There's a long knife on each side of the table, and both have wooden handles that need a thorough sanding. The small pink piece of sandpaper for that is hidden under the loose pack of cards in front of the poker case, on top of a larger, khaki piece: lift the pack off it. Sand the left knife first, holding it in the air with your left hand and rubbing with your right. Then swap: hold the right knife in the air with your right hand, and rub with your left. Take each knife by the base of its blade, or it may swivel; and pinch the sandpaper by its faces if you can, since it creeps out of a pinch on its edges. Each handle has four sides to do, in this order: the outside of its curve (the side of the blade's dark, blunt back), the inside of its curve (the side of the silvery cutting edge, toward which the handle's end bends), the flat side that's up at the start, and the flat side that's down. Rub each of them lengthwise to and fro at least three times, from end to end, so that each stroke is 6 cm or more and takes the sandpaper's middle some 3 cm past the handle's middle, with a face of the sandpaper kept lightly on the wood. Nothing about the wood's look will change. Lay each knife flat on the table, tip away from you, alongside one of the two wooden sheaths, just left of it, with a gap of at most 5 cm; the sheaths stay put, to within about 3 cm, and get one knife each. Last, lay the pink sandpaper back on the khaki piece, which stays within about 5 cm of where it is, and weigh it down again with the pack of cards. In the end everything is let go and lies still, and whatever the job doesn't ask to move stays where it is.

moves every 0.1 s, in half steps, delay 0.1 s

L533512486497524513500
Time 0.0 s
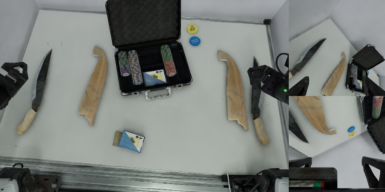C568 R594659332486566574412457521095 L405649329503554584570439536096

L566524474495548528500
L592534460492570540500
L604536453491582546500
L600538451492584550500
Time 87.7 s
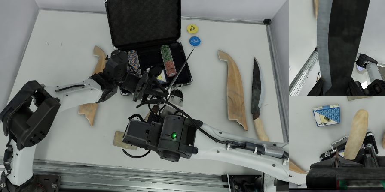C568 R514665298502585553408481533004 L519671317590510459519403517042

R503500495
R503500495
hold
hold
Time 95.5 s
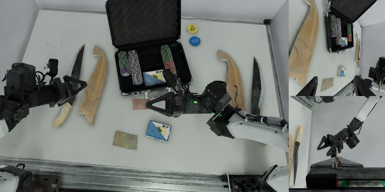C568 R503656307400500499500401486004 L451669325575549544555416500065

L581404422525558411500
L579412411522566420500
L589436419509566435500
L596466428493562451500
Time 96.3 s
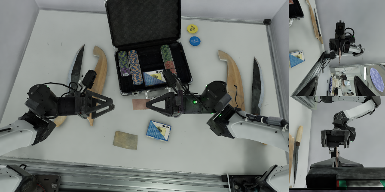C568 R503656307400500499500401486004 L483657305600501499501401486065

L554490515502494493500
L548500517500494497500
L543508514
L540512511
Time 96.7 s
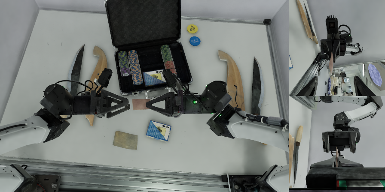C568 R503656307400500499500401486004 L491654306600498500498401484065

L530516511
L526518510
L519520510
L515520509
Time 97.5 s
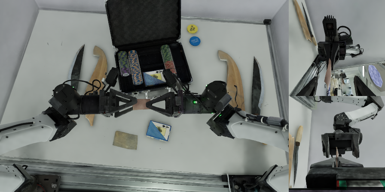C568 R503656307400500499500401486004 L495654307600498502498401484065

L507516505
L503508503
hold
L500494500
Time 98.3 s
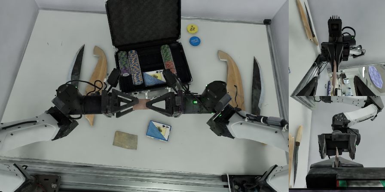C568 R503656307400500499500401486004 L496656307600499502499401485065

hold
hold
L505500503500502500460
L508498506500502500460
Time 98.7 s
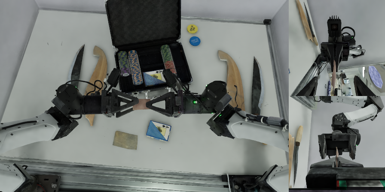C568 R503656307400500499500401486004 L496656308600499502499401485052

L509498505500502500460
L506500501498502501473
L502502499498502501479
R500506500 L500500497500502500495
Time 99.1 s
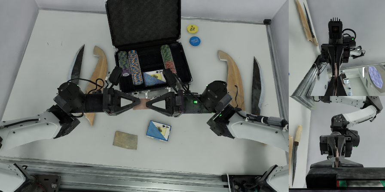C568 R503655307400499499501401485004 L497655309600498502499401486004

R498508501 L500502497
R500508500 L500502497
R500508500 L500502497
R498508501
R498508501
R500508500
R498508501
R498508501
R500508500
R500508503
R500506503
R500506503
R500506500
R500506500
R500506500
R501506502
R500506500
R500506500
R500506500
R500506500
R500504500
R500504500
R501504502
R501504502
R500504500
R500504500 L500500497500500500514
L499500498500500500513
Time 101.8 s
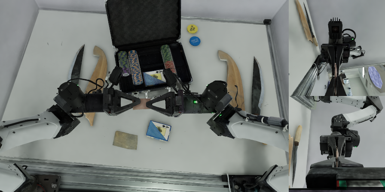C568 R503655307400499499501401485004 L497655309600499502499401485005

L499500496500500500511
L496500495
R500496497 L495500494
R500496497 L495502491494498499500
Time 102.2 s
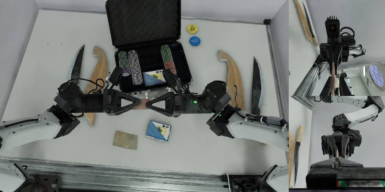C568 R503656307400500499500401487004 L497655308600499501499401483015

R502496499 L495500491494498499500
R502496499 L494502492494498499500
R502496499 L494500492494496499500
R500496497 L493500495494496499500
R502496499 L493500495494496499500
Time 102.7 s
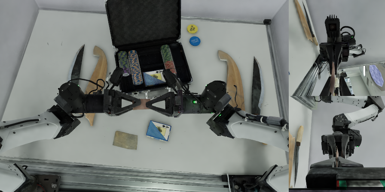C568 R503656307400500499500401487004 L498656307600499500499401483015

R500494500 L493498498496496498500
R500494500 L493492501
R500494500 L495490504
R500494500 L498490504
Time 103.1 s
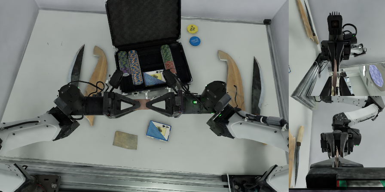C568 R503657307400500499500401487004 L497656306600500500500401485015

R500494500 L498494504
R500494500
R500494500
R500494500
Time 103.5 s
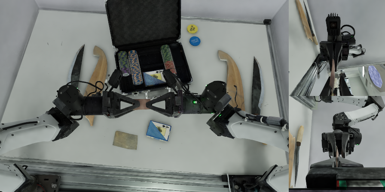C568 R503656307400500499500401487004 L497656307600499501499401485015

R499494498
R499496498
R500496500
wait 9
L497500500498500501484
L494500499498500501484
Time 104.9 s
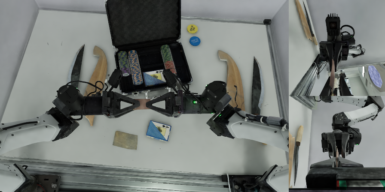C568 R503656307400499499501401486004 L497656307600499501499401485007

L496498498500502500493
L496498498
L496498498
L496498498
L496498498
L496498498
L496498501
L496498501
L497498500
L497498500
hold
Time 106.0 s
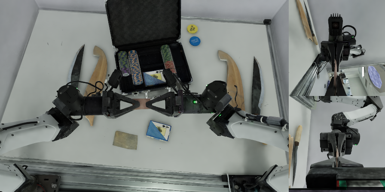C568 R503655307400499499501401486004 L497656307600499501499401486004

hold
R502502499499500498540
R502504499499500498540
R502502499500500500540
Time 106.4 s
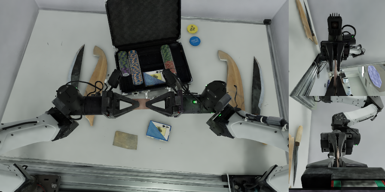C568 R502657307400501499499401488041 L496655307600498500498401485004

R502494499503500503518 L503504500
R550492500505502503513 L506508501
R597494501504504502505 L504508502
R639504507505518491500 L504508502
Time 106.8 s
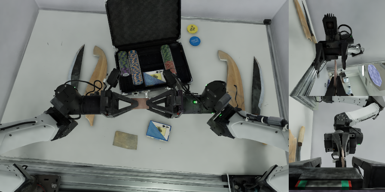C568 R508657308400502501498401489058 L496655306600498500498401484004

R650510511505530481500 L504508499
R642530512502540462500 L511500491535494502497
R636556517496548449500 L516492484574490501497
R637586524486554436500 L519484479608486502497
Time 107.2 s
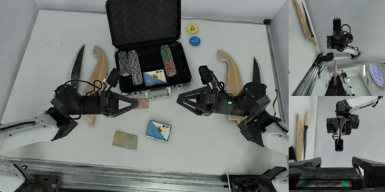C568 R531651311403508521488402483058 L497655306600498501498404474004

R641612529477556425500 L518476478628482504497
R648622531469554419500 L513472481636480504497
R651612528467548413500 L512474483640478506497
R654594526466538412500 L511480485640476509497
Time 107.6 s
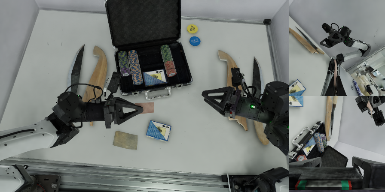C568 R553661317421539547456410500058 L500650301600495504500436423004

R656588519463530411500 L511484485640474512497
R658590512456520412500 L509486485639474515497
R658596506447512411500 L506484485641474516497
R659590501441500416500 L501484486642472518497
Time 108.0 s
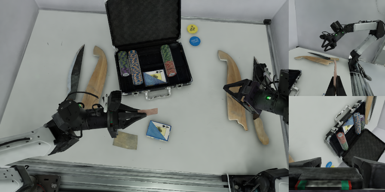C568 R576669323452572549427435523058 L502646296599494510509498400004

R658580499437492420500 L501484486640472519497
R658578496432486427500 L500488484638472523497
R655578493428480432500 L499488486638470526497
R631600485433478444500 L496488485638470526497
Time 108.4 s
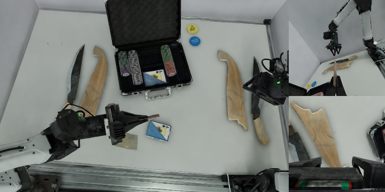C568 R599678328480595526412472537058 L502643292599492515517561423004

R608620480440478453500 L494490487638470529497
R568644475457482470500 L494492487638468531497
R539654481472486482500 L491492486636468533497
R520616483484490490500 L492496494599474525497
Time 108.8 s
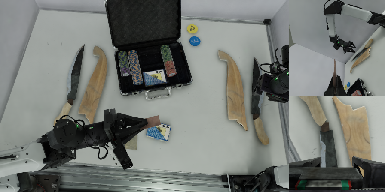C568 R611696326496600502406495534058 L502639288597491520513597480004

R513572494494494492500 L494502505559482518497
R511532507501494494500 L498508510529488513497
R508518504 L498510510512492508497
R506520492495496497500 L498508507504494505497
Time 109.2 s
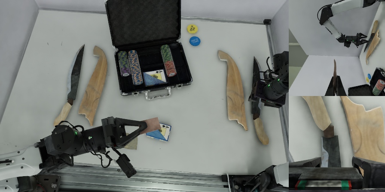C568 R612703327497600503406497533058 L502639287597491524507599507004

R505520488493496498500 L499506506
R504518486492498499500 L500506503
R503516487492498499500
R504512492494500499500
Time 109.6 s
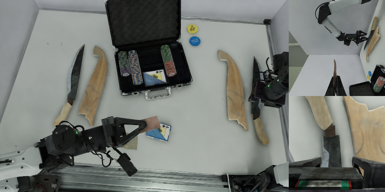C568 R612704326498600501405498532058 L502640288596492526506600508004

R501508494
R499502496
hold
hold
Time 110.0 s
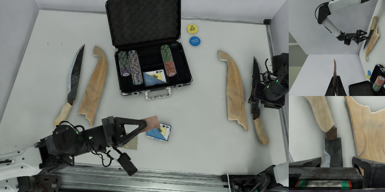C568 R612705325499600500405499531058 L502640288596493526506600507004

hold
R503520500
R507540502
R507548502
R505542506
R503526513
R503516516507498499500
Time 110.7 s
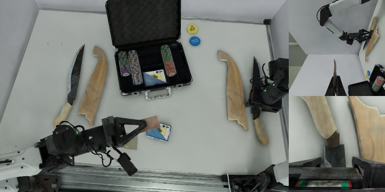C568 R613713324498600497405499532058 L502640288596493526506600507004

R501510514
R500508510
R500506510
R500508510
R500508510
R500508510
R500508510
R500506510
R500506510504498499469
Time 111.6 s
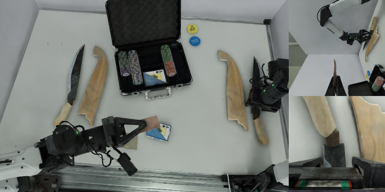C568 R613713324498600498405499532058 L502640288596493526506600507004

R500506510504498499469
R499506508503498500479
R498506507503498500487
R498506507503498500487
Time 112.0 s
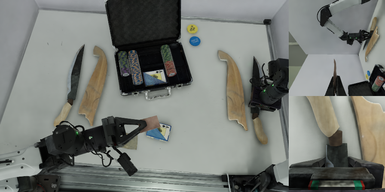C568 R613713324499600498405500532041 L502640288596493526506600507004

R498506507503498500487
R498488507
R499472508
R498420488510500497490
R499368467519500492490
R491316471538500492490
R487284485555502491490
R459282513570506507490
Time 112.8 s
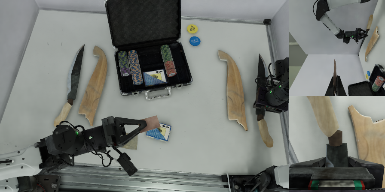C568 R613695320501600509405498532041 L502640288596493526506600507004

R432294530579508523490
R384320539575508550490
R350330544576506572490
R323334543570502590490
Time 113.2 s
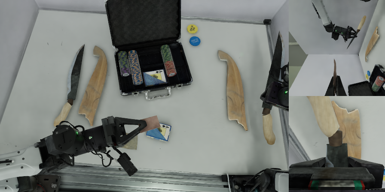C568 R602674320491593536408478533041 L502640288596493526506600507004

R311334545566496601490
R303336538559486609490
R300334531553476614490
R296334521544464616490
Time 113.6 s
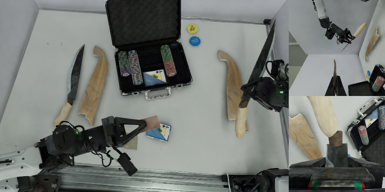C568 R577662321455574550426438526041 L502640288596492526506600507004

R296328511540452617490
R300344497528442612490
R304360483517434605490
R316392476503430591490
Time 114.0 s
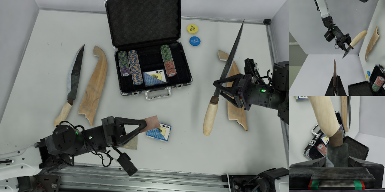C568 R550656321420546539459411519041 L502640288596492526506600507004

R331410468494428580490
R351422467491430567490
R365426466492432559490
R385424468496436552490
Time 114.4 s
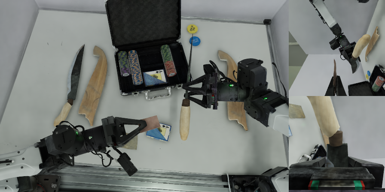C568 R528663319405529509476409535041 L502640288596492526506600507004

R396414472503440547490
R409396482511448545490
R422388487517452543490
R434396487519460539490
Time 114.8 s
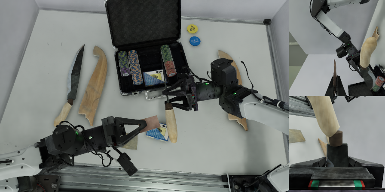C568 R515667317402519488478414547041 L502640288596492526506600507004

R446410485517464533490
R465416482520472527490
R476412484523478525490
R486406486529482525490
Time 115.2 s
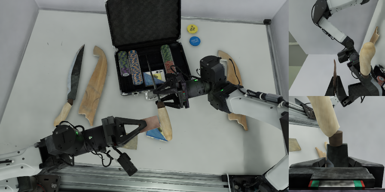C568 R510668317403514480477417551041 L502640288596492526506600507004

R485404489532482526490
R485404489532482526490
R485404489532482526490
R488414489530484524490
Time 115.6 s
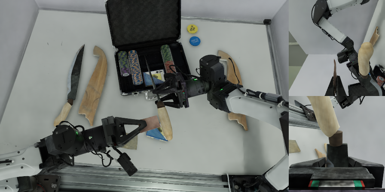C568 R509664317403512478479415548041 L502640288596492526506600507004

R494434487524488519490
R498456488517494514490
R502470493512498508490
R502478499509502505490
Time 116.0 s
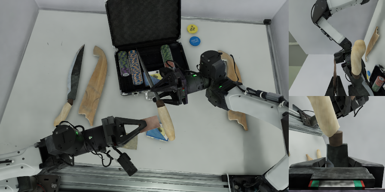C568 R507657315404506472483410539041 L502640288596492526506600507004

R501488502504504502490
R501498504
R499508506
R499512506497504497490
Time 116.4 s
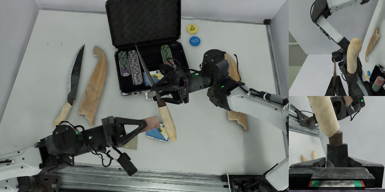C568 R508654315404505472485408536041 L502640288596492526506600507004

R499512506497504497490
R499512506497504497490
R499512506
R500510503
R501510502
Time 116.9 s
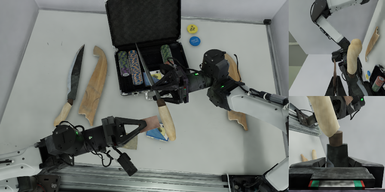C568 R508654316404505474485408536041 L502640288596492526506600507004

R501510502
R502510499
R502508499
R502508499
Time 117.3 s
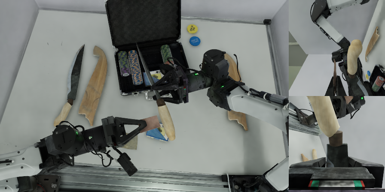C568 R508655316404506474485408537041 L502640288596492526506600507004

R502508499
R502506499
R500506500
hold
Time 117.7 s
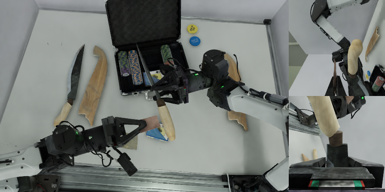C568 R508655316404506474484409537041 L502640288596492526506600507004

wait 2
L532508510497498503497
L566516520495496504497
L572522524495496504497
L563520526
L531502519
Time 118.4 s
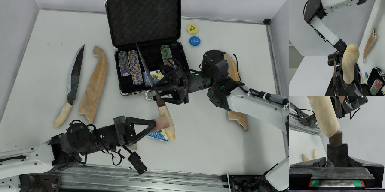C568 R508655316404506474484408537041 L510646289597498526501600504004

L516482513501496492497
L512476511501498492497
L510480510502498493497
L512484508
